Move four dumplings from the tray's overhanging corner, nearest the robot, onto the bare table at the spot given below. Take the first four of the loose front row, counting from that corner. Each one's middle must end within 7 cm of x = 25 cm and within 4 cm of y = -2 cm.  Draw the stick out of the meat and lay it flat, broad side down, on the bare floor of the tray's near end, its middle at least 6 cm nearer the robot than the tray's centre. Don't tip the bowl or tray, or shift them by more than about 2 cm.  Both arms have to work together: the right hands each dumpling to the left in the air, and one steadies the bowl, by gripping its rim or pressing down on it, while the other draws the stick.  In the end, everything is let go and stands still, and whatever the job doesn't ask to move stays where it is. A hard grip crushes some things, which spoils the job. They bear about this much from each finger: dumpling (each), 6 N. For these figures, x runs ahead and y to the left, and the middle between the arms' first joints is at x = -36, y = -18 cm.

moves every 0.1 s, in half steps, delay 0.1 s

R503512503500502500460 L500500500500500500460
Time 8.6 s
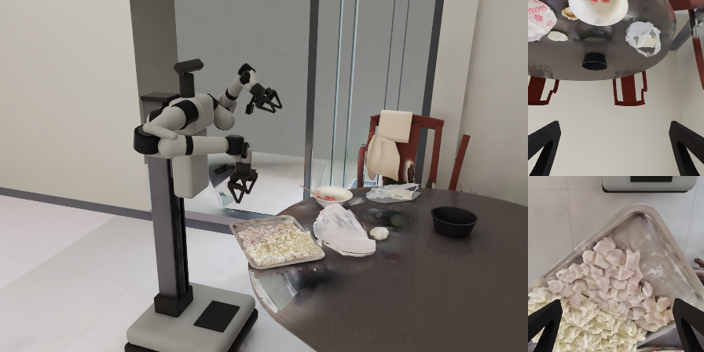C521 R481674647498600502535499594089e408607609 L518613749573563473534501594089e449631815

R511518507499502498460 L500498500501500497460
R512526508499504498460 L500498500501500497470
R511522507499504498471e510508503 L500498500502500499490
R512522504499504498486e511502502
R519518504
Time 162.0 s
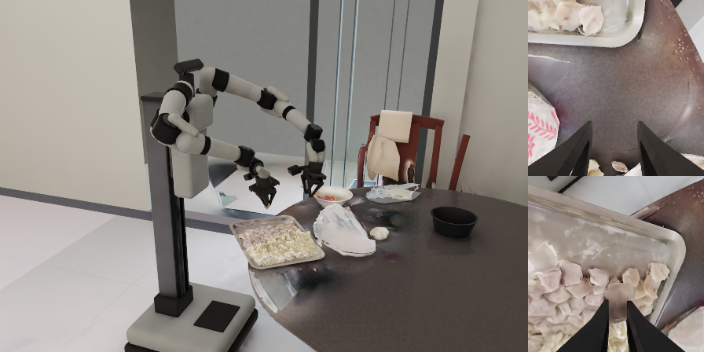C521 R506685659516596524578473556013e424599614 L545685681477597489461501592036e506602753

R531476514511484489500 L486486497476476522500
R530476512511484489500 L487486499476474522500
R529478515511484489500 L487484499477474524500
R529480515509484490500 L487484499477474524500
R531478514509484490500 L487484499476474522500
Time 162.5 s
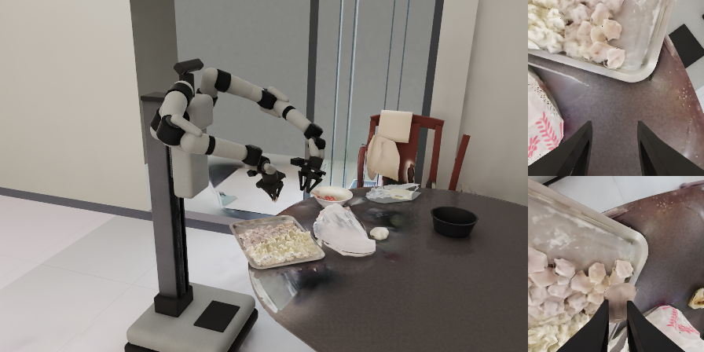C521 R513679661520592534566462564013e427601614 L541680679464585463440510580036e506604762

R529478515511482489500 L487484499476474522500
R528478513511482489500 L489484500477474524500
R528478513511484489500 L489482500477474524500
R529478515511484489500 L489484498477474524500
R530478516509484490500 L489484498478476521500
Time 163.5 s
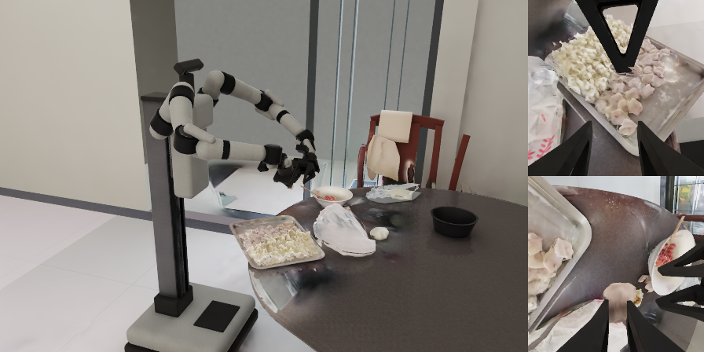C521 R527668665521581555536441572013e439609617 L535669676464544418409504541036e501609779

R527478515512484491500 L484476497480478520500
R518484513506490493500 L491484499487488511500
R508494510 L496498501497496503500
R500500506 L499504503
R500500506
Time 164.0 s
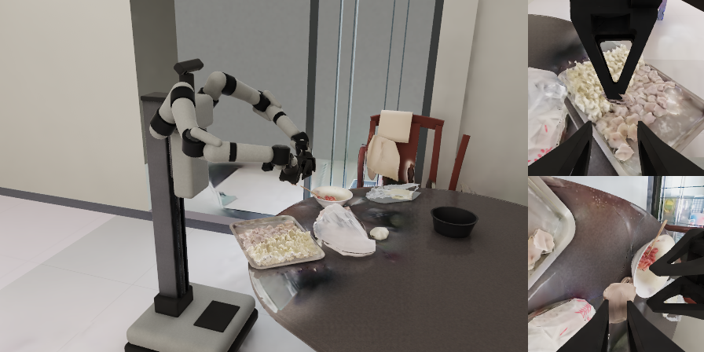C521 R530666666520578560529437572013e444612619 L534665675469533411405500533036e500610783

R500500504
R501498504
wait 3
L498502494
L496504491
L496506489
L493508488
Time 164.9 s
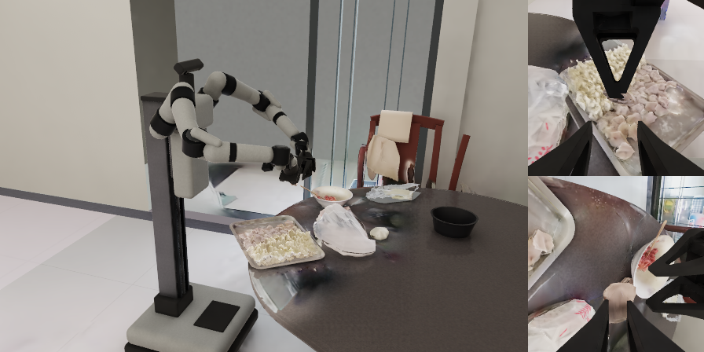C521 R530666667520577560529437572013e444612619 L534665675470533410405500531036e500611783

L492508484
L492510486498502501500
L495510487
L495512487
L497510486
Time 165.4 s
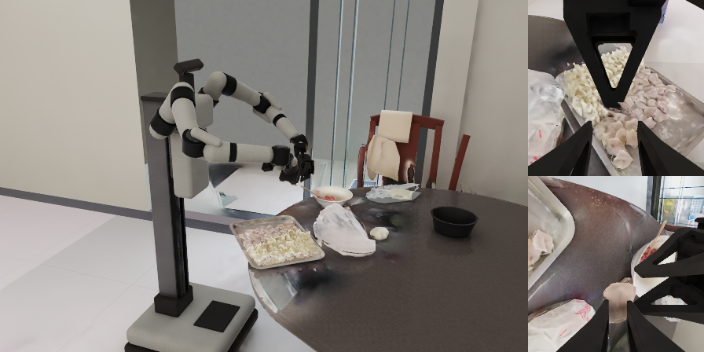C521 R530666667520577560529437572013e444612619 L532666671469531410405499532036e500612781

L497508486
L498508488
L498510488
L498510488
L497512486
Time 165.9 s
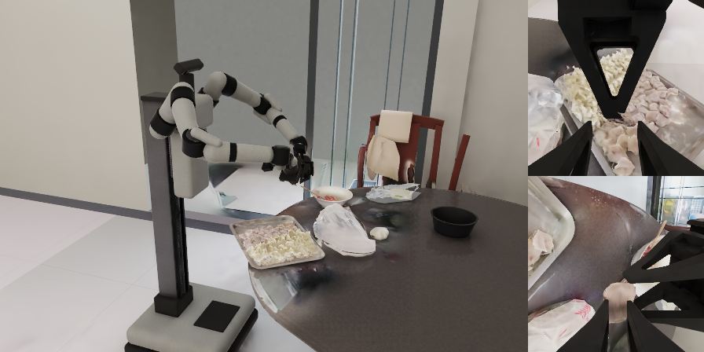C521 R530666667520577560529437572013e444612619 L531667669469531410405500532036e501614779

L497512486
L497512486
L496510489
L498510488
L497510493
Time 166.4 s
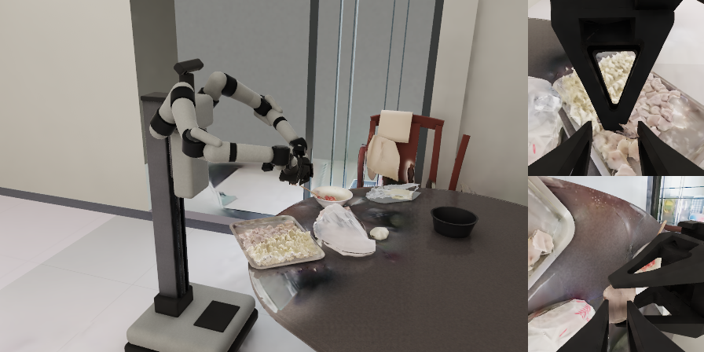C521 R530666667520577560529437572013e444612619 L531668666469531410405500532036e501615778

L499510496
L500508500
L500508500
L500508500
L499506498
L499506498
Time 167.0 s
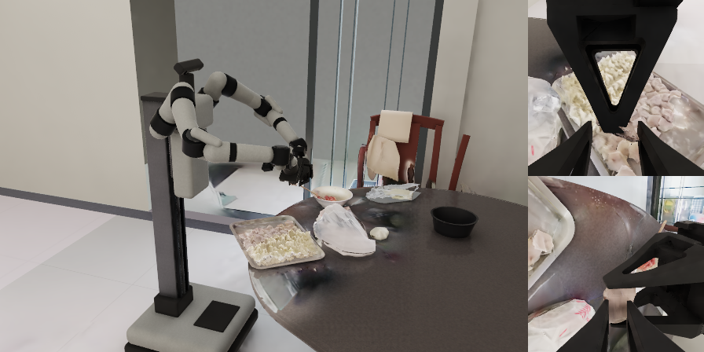C521 R530666667520577560529437572013e444612619 L530668665469531410405500532036e501615777

hold
hold
hold
hold
L500500500500498500488
L500500500500498500488
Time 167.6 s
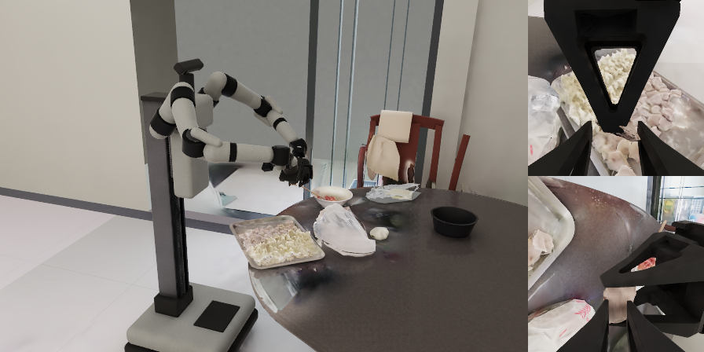C521 R530666667520577560529437572013e444612619 L531669665470531410405500532031e502615777

L500500500500500500493
hold
hold
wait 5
R500500500500500500527
R500500500500500500527
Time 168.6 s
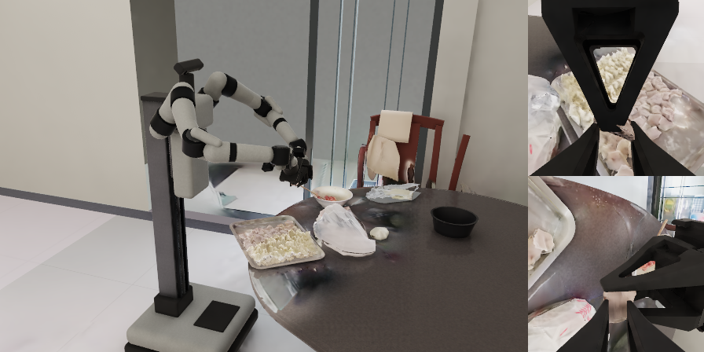C521 R531666666521578560529437572024e444612619 L530669665470532410405499532025e502615777

R501500502500500500515
hold
hold
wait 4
R495492491
R492484484
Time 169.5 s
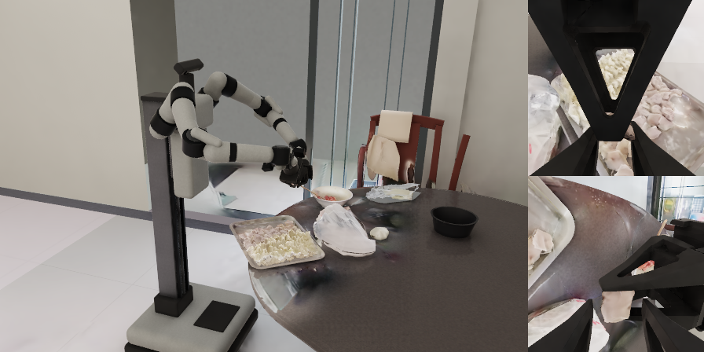C521 R531666667521577560529436571039e444612619 L530669665470532410405499532025e502615777

R492486484
R489488476496498500500 L504502505501502497500
R486488473492498501500 L510504509
R487484471490498502500 L515506511503504497500
R486484473490496502500 L514504510503504497500
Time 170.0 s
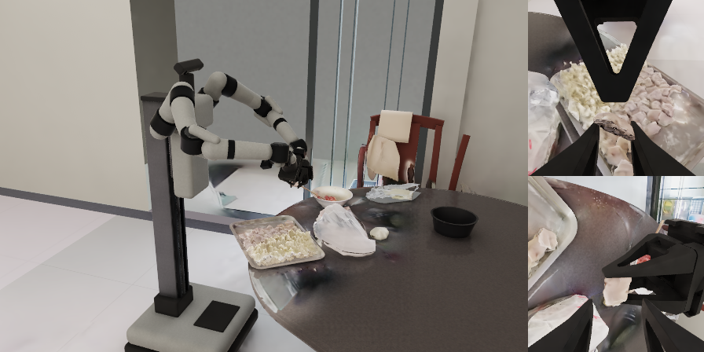C521 R529661663520578559528438573039e443609619 L531671667469534411406500533025e502615777

R482494475486494503500 L513500506506506493500
R478502470482494503500 L508500503511512489500
R479500467480494503500 L510498505512514487500
R479500467480494503500 L512498504510512488500
R479500472482492503500 L513502506510510488500
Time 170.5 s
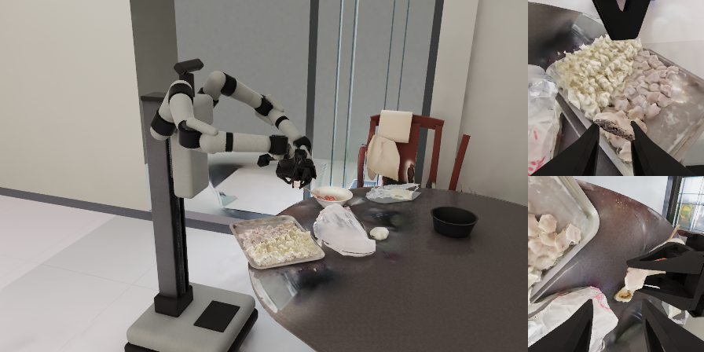C521 R525659658516585550525448582039e441603618 L533672669464543417409504542025e503613775

R478504470480492503500 L513502506513512489500
R476508471480492503500 L512500504513512489500
R477506474482492503500 L511498502510510488500
R476506471480492503500 L510500505510512488500
R476508471480492503500 L512502508513512489500
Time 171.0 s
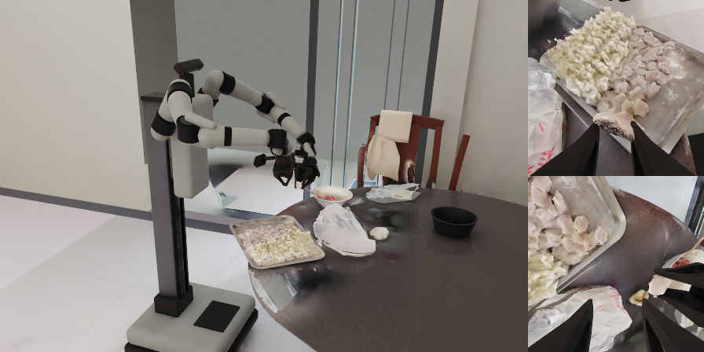C521 R521660652511592537521461590039e440599618 L535674671461555426415509552025e504610772

R476506471479492501500 L513500506513512489500
R477506472480492503500 L511498502511512489500
R475508473480492503500 L512500504511512489500
R477506472480492503500 L512500504510512488500
R474506471480492503500 L513498506510512488500
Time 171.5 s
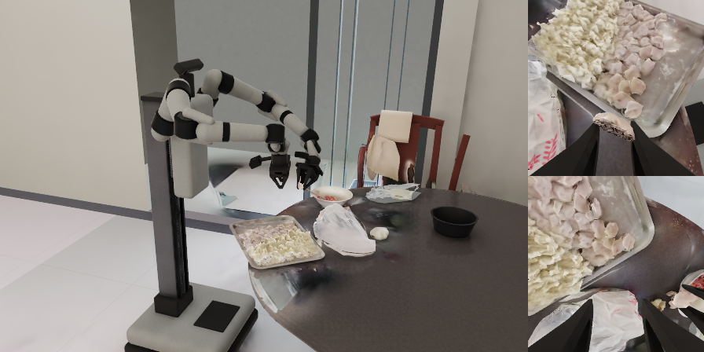C521 R516661646507597523515476596039e438596618 L538676673459567437422510561025e505608768

R475506473482492503500 L510498505510512488500
R472506476482492503500 L510498503510512488500
R470506477480494503500 L510500503510512488500
R470504477479492501500 L510500503511514489500
R474502478481494501500 L510500505511512489500
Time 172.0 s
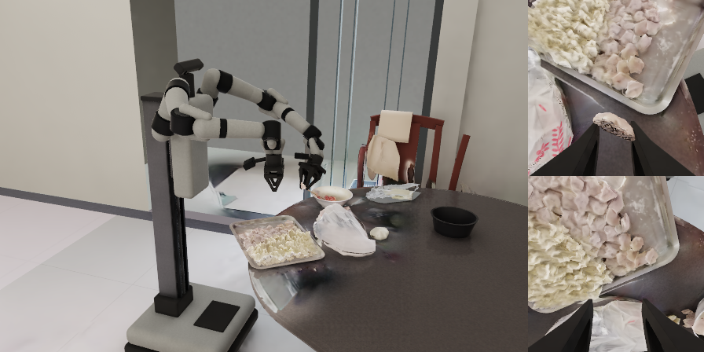C521 R509663642504599509508491599039e435593617 L541677675461576449430511570025e506606765

R472504483485498501500 L510502503511512489500
R470504490490498502500 L510500503510514488500
R469502492492498501500 L508502503510514488500
R470502490492500501500 L508500503511512489500
R481502490 L514502508516516485500
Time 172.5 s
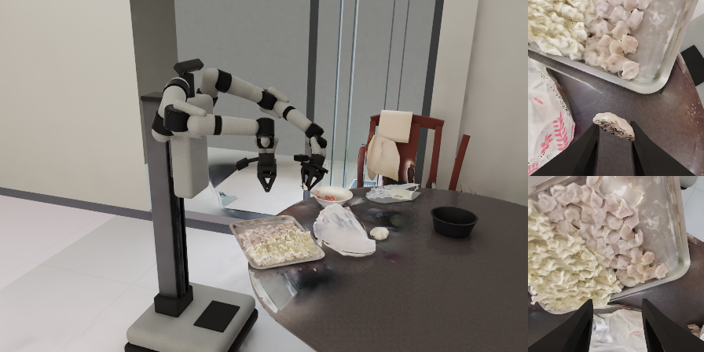C521 R502663641503600502505498600039e431590616 L544677677464584460438511578025e506604760

R492502490 L517508511522522479500
R498500494 L516510509523526476500
R498500494 L515508505522526479500
R498500494 L515510507522524479500
R498502494 L516512509522524479500
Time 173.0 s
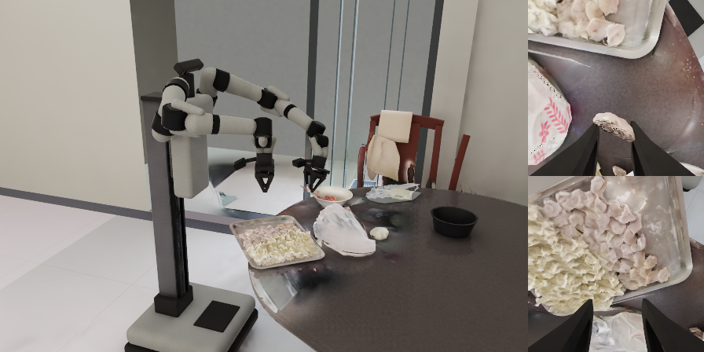C521 R502663641503600501506499600039e430590616 L548681680476596484457504590025e506601753

R499502496 L515512507524526478500
L517510506524524478500
L514512503522524479500
L515512505522526479500
L515514505524526478500
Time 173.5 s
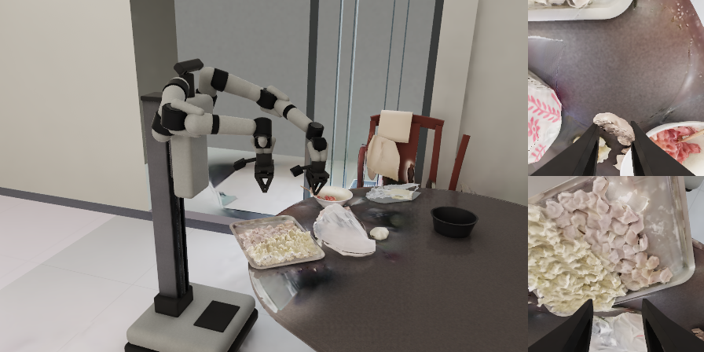C521 R502663640503600500506500600039e429590616 L553685683495600507477492597025e506600745

L515514505524524478500
L513514501524524478500
L514514503524524478500
Re500490504 L513516501522524479500
Re500488504 L513516501522524479500
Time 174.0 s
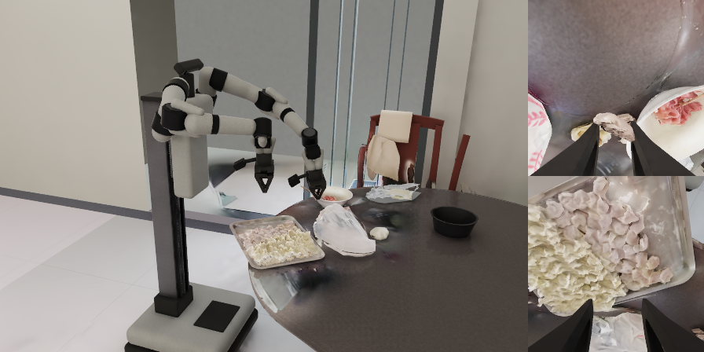C521 R501664640502600499506501600039e429589616 L557690685518594527494474596025e504601738

R503496503 L513516501522524479500
R504496499 L512516498522524479500
L514518497521524477500
L512518498521524477500
L513520499522522479500
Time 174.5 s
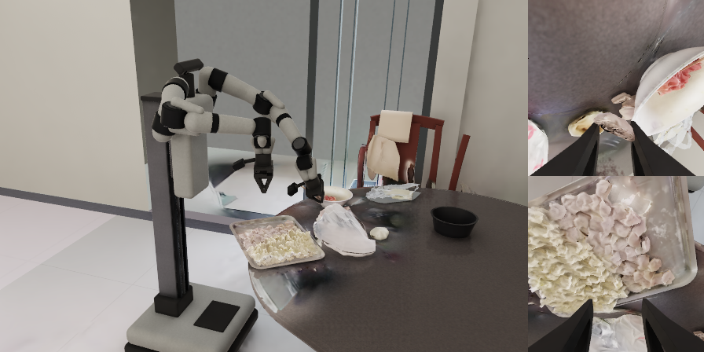C521 R501663640503600499506501600039e429588617 L561694686545581539508453588025e502603732

L513522499522522479500
L511522500520522480500
L509524501519520482500
L509516501511512489500
L507514502503504497500
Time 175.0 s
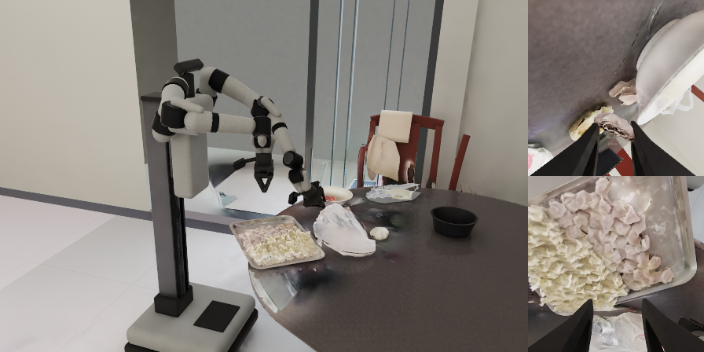C521 R501663640503600499506500600039e429588617 L564699687563565542514438577025e500608727

L510514503
L510518505
L507520502
L506516500
L504514500
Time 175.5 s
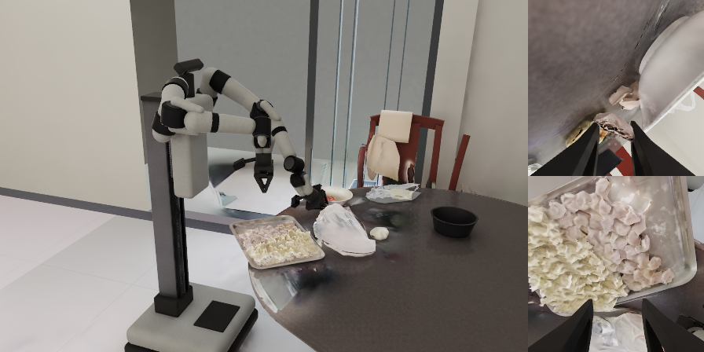C521 R501663640503600499506500600039e429588617 L567702688564564542512437577024e499611726

L502512499
L502512499
L502512499
L502510499
L499508498
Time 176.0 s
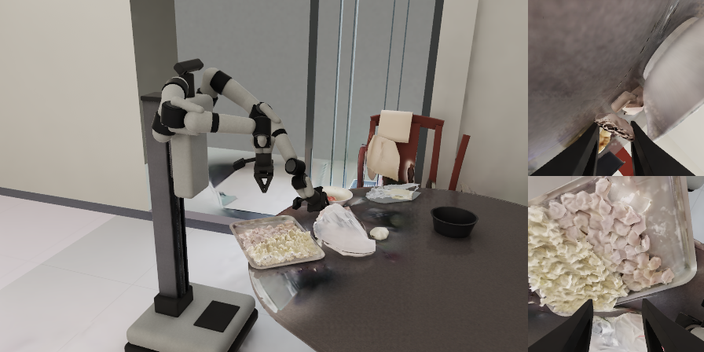C521 R501663640503600499506500600039e429588617 L569704689564564542512437577024e499613724

L499508498
L502508499
L503508501
L502508499
L501510497
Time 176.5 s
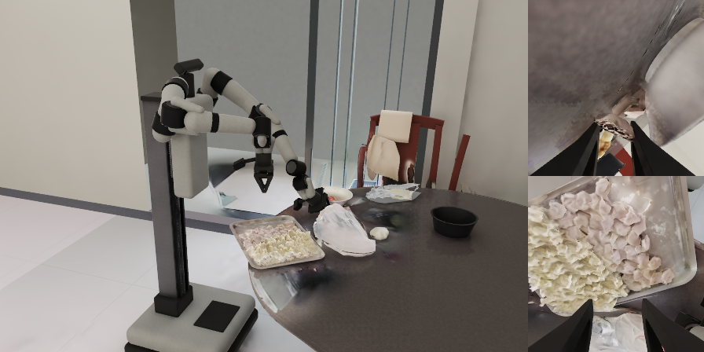C521 R501663640503600499506500600039e429588617 L570706690564564542512437577024e498614723

L502510499
Re500490504 L502510499
Re500490504 L503510501
L499508498
R503498503 L497506497
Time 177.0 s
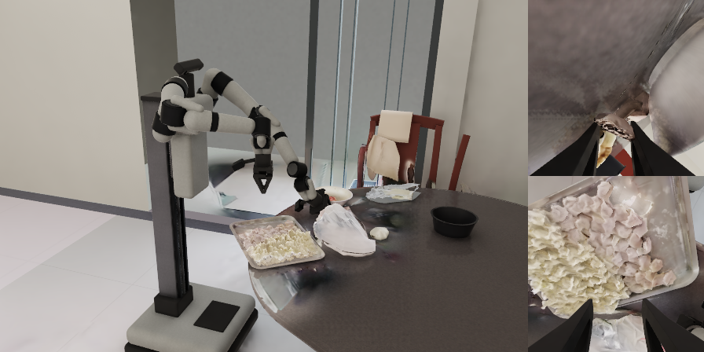C521 R500664639502600499506501600039e429587617 L571707690564564542512437577024e497615722

L497504497
L497504499
hold
hold
hold
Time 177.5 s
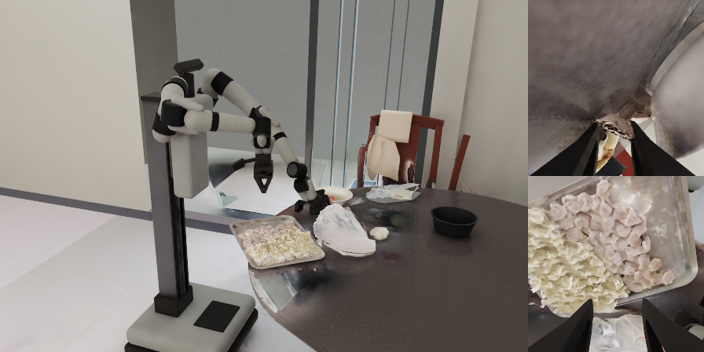C521 R501663639503600499506501600039e429587617 L571708690564564542513437577024e497616722

hold
hold
L499496498500500500513
L499494498500500500513
L499494498500500500508
hold
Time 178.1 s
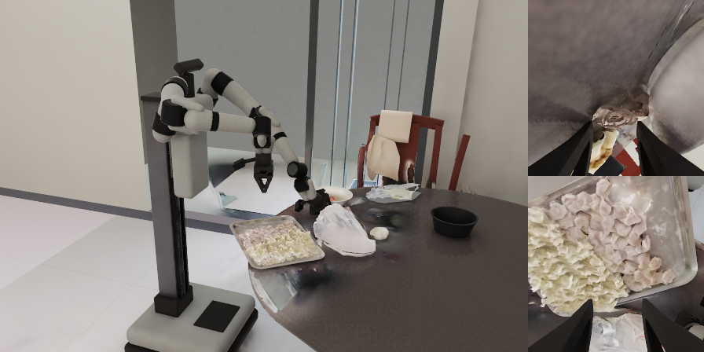C521 R501663639503600499506501600039e429587617 L571707690564564542513437576035e497615722

hold
hold
L488498492504506500500
L480496486508512503500
L484498491505508502500
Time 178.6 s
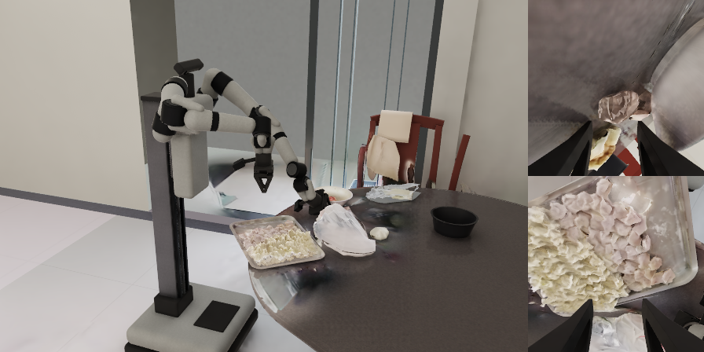C521 R501663639503600499506501600039e429587617 L569707688565564541517436575036e497615722

L486494497510512503500
L487492505516516503500
L488490507516516503500
L497492508510508498500
L500492511508508499500
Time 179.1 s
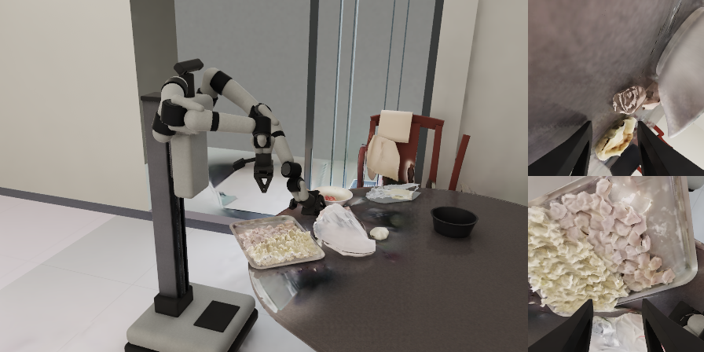C521 R501663639503600499506501600039e429587617 L564706686568562538527430566036e498613723

L497492510511510500500
L495492510513512499500
L497490508511512500500
L497492508509510501500
L505492507506504498500
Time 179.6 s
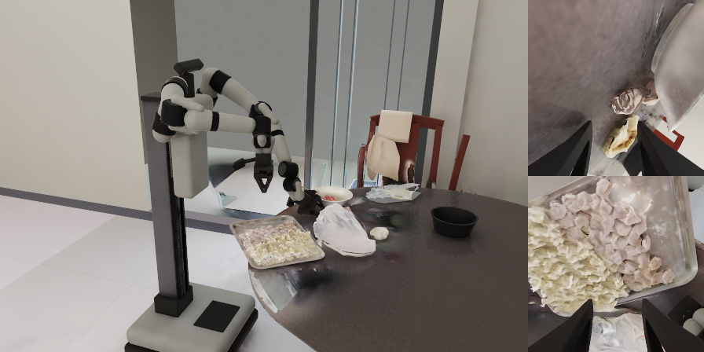C521 R501663639503600499506501600039e429587617 L561706687571561536535426557036e498611724

L507494508
L507496506
L507496506
L507496506
L506496504
L506496504
L503498503
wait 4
L500500500500500500469
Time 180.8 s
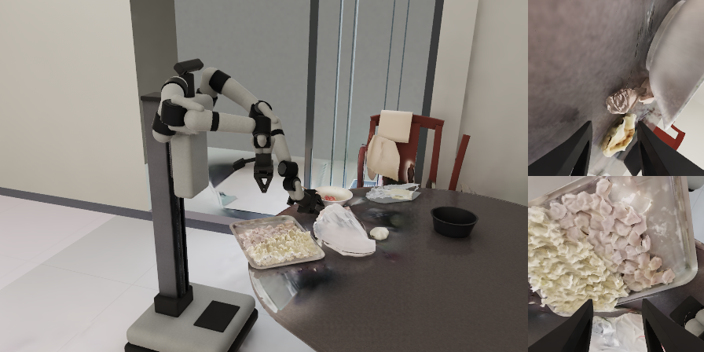C521 R501663639503600499506501600039e429587617 L562705687571560536535425556036e498611724

L500500500500500500469
L500500500500500500484
hold
L500500500500500500505
L500500500500500500505
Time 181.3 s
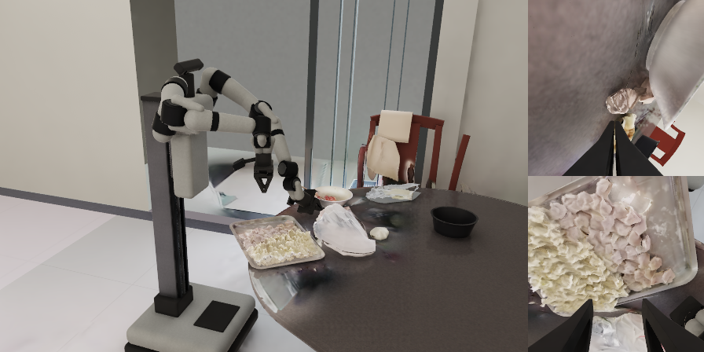C521 R501663639503600499506501600039e429587617 L562705687571560536534425556001e498611724

L500500500500500500505
L499504496500500500505
L498508494500500500505
L497512493500500500505
L491516486499502503505
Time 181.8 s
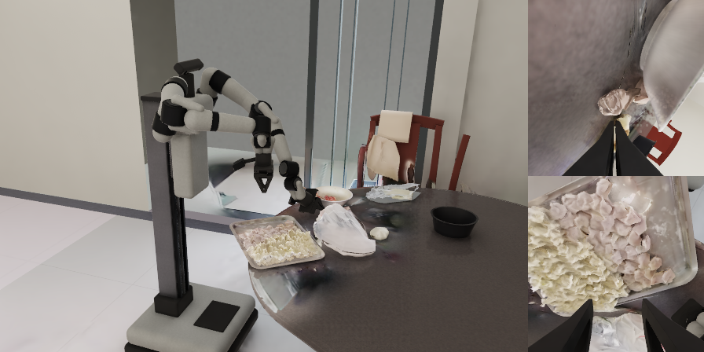C521 R501663639503600499506501600039e429587617 L564705689572558537532424556001e498611724

L485518482499502503505
L491512486499500503505
L492514490499500503505
L495516491499500503505
L494520489497502503505
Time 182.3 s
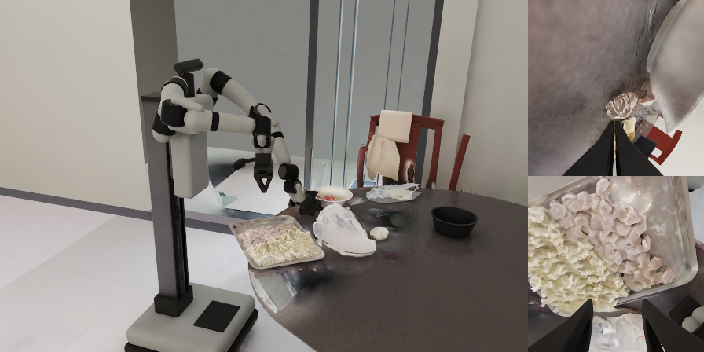C521 R501663639503600499506501600039e429587617 L564707688573557538532423555001e497614722

L493520488497502503505
L492516490497500503505
L495510493499500503505
L499508496499500503505
L502506499497500503505
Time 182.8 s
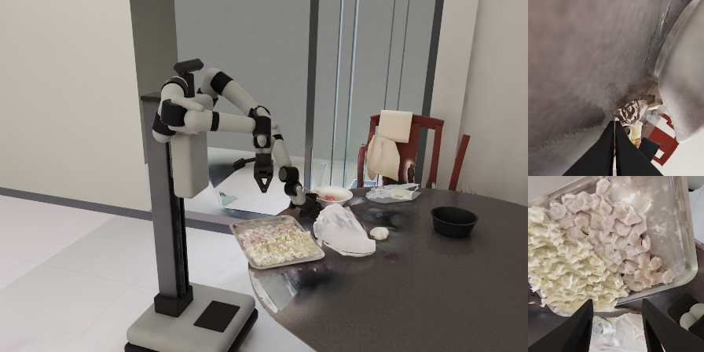C521 R501663639503600499506501600039e429587617 L565709688573557538533423555001e496616721

L500506500497500503505
L501504502499500503505
L503504503498500501505
L507504506498498501505
L507504508499498503505
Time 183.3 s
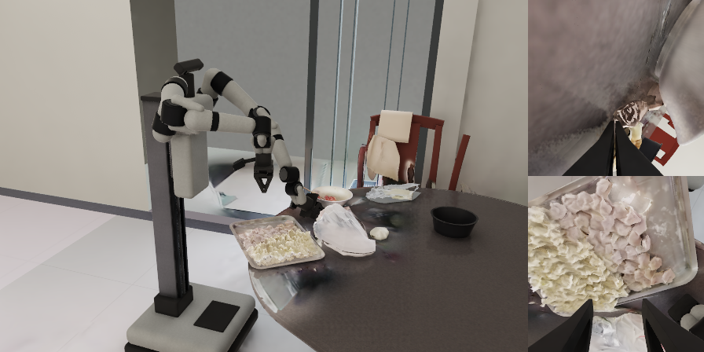C521 R501663639503600499506501600039e429587617 L565709689573558537533423555001e496616721

L507504506497498503505
L501506504497498503505
L505504507498498501505
L507504508498498501505
L508504510498498501505
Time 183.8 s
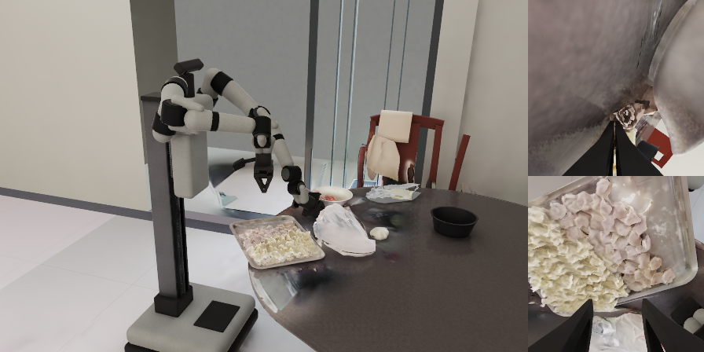C521 R501663639503600499506501600039e429587617 L568709691572558538533423555001e496616721

L507506508499498503505
L505506507499498503505
L504506505499498503505
L501508504497498503505
L502506506497498503505
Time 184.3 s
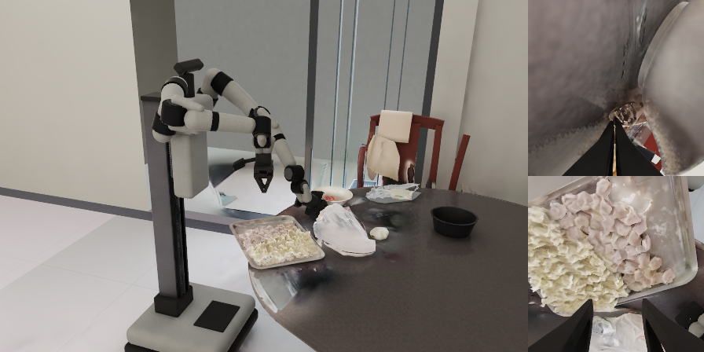C521 R501663639503600499506501600039e429587617 L571709694572558539531423556001e496616722

L494504496494496502505
L489500489494494500505
L486500490492492501505
L484502485490492502505
L489496487492492501505
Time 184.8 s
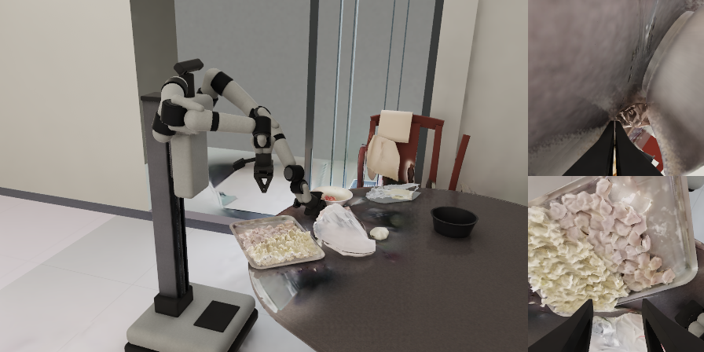C521 R501663639503600499506501600039e429587617 L568710693569560540530425560001e497616722

L489496489492492501505
L491498488492494501505
L492496490492494501505
L492492490492492501505
L493490488491490499505
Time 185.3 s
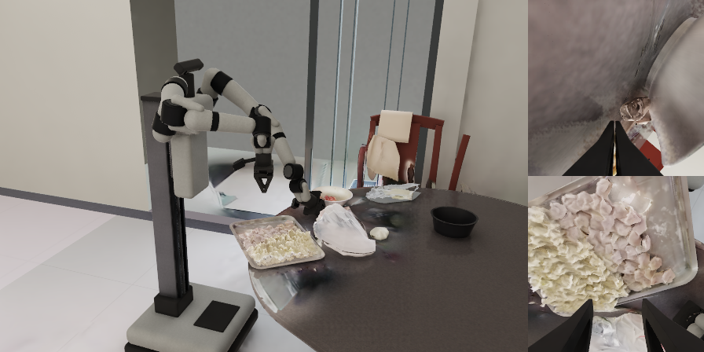C521 R501663639503600499506501600039e429587617 L567708692567562541527428564001e498614723

L493492488491492499505
L491494486492492501505
L491492488492492501505
L493490488491492499505
L493494488492492501505
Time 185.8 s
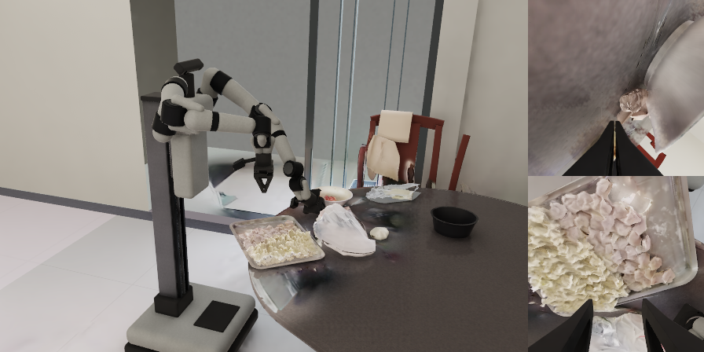C521 R501663639503600499506501600039e429587617 L566706690566563542522431569001e498613724

L496494489492492501505
L496492489492492501505
L496488489492492501505
L495488487491492499505
L495490487491492499505
